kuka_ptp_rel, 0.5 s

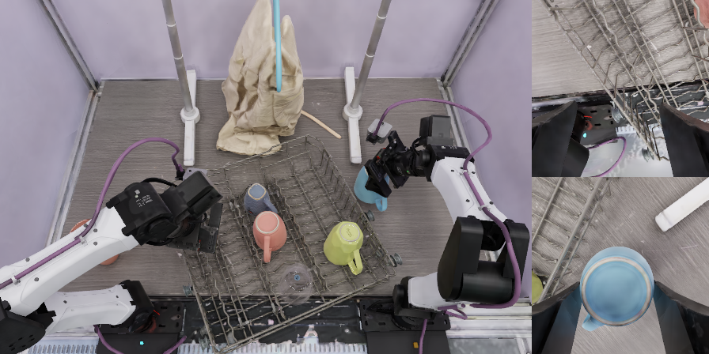R joints -8 81 55 -36 -37 -49, 318 -268 124, 44 54 -72, 78 -63 0, 73. L joints -54 63 63 -75 -16 -42, 130 172 185, 37 -4 -93, -16 -99 -2, 88. Camera -167 -4 977, 49 1 -87, -1 -100 -2

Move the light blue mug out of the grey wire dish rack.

R: PTP_REL {A1 5.69, A2 -6.21, A3 -9.80, A4 12.02, A5 26.33, A6 31.66}
R: GRIP(32.4)
L: PTP_REL {A1 -18.21, A2 23.29, A3 16.19, A4 6.73, A5 1.93, A6 2.59}
L: GRIP(89.0)
